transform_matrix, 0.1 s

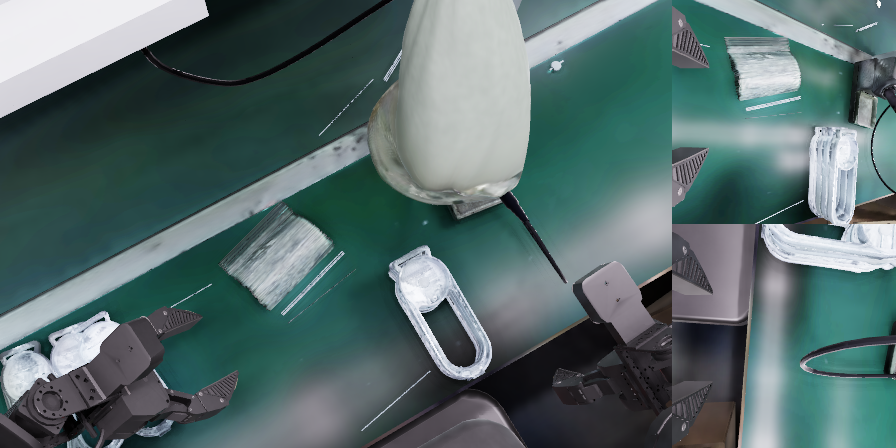R 103 -320 50, 20 -1 -98, 8 -100 2, 81. L 331 74 83, 10 -63 -77, -99 -10 -5, 74. Camera 146 11 1051, 25 -14 -96, -49 -87 0
right matrix: 0.976 0.076 0.203 0.103 0.079 -0.997 -0.009 -0.320 0.202 0.024 -0.979 0.050; gripper: 0.081
left matrix: 0.040 -0.994 0.102 0.331 -0.768 -0.096 -0.633 0.074 0.639 -0.053 -0.767 0.083; gripper: 0.074

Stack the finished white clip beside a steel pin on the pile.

right matrix: 0.976 0.075 0.203 0.103 0.079 -0.997 -0.008 -0.320 0.202 0.024 -0.979 0.050; gripper: 0.082
left matrix: 0.050 -0.992 0.115 0.350 -0.784 -0.111 -0.611 0.103 0.619 -0.060 -0.783 0.080; gripper: 0.081
